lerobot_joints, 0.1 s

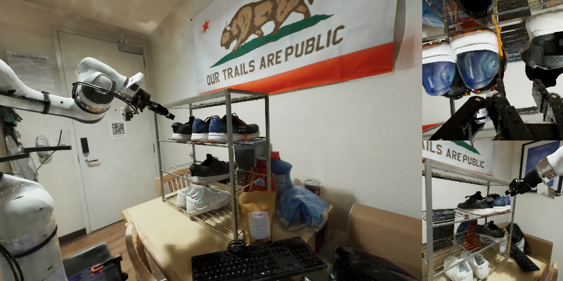R joints 8 -50 -3 -149 -26 155 36, 474 30 553, 85 -7 -53, 17 98 14, 38. Camera 86 -651 527, 67 73 -12, 73 -68 -7
{"j1.pos": 8.1, "j2.pos": -50.1, "j3.pos": -2.5, "j4.pos": -148.7, "j5.pos": -25.9, "j6.pos": 154.5, "j7.pos": 36.5, "grip.pos": 44}

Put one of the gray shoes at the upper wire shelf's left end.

{"j1.pos": 18.0, "j2.pos": -45.3, "j3.pos": -12.9, "j4.pos": -144.1, "j5.pos": -20.2, "j6.pos": 158.5, "j7.pos": 29.2, "grip.pos": 44}
